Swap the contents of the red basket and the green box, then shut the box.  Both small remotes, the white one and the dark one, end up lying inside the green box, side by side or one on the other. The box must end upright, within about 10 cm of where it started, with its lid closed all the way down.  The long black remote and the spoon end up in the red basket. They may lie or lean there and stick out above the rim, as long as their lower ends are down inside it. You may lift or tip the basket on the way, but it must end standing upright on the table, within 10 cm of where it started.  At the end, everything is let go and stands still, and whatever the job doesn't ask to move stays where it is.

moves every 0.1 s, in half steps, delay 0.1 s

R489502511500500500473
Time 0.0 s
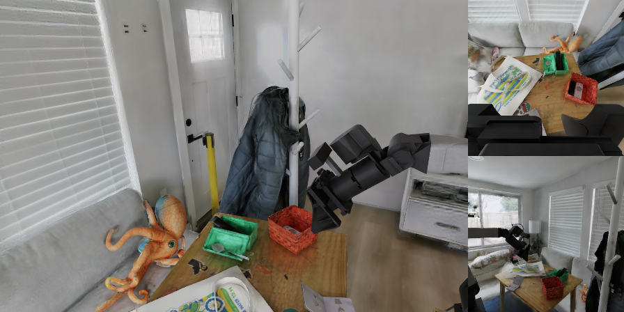C521 R542604390437569536549499587073

R479504519500498502473
R447510549502496504485
R418522575502496504506
R388538605502492504500
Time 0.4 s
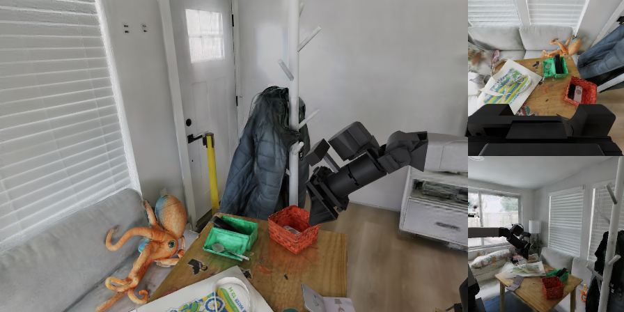C521 R536602395435566537549500587048

R373542618502490506500
R363538625505488510500
R362530627505486512500
R365532618507486514500
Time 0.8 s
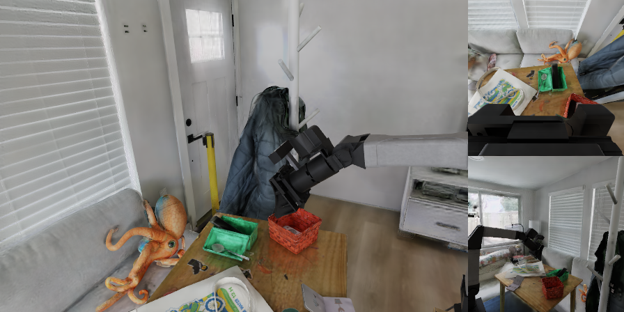C521 R519608412433565536548500588045

R373538614507488512500
R382556605505488512500
R386572601505490510500
R394588597505492510500
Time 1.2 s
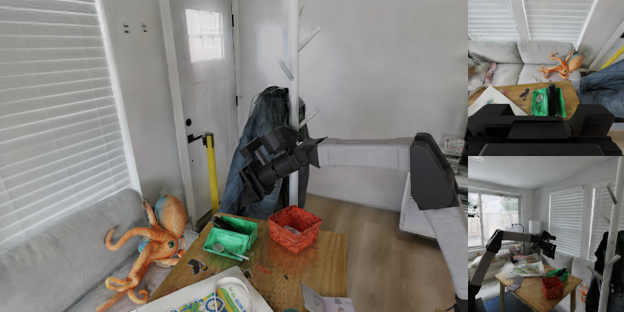C521 R496611433425555537544500590045

R400596594503494510500
R419596577502494508500
R434590564500496506500
R464586538
